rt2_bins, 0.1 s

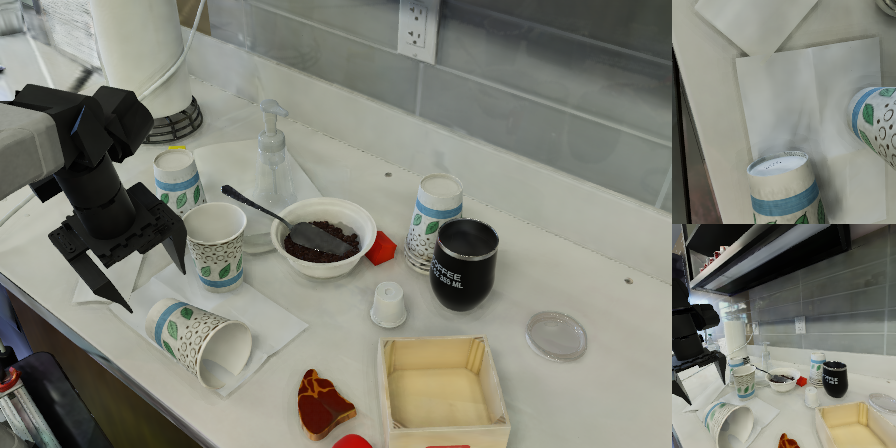R 246 96 120, 19 13 -97, 98 3 20, 74. Camera 41 -487 696, 50 59 -64, 77 -64 0

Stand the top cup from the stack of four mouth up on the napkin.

0 128 128 128 134 134 90 0
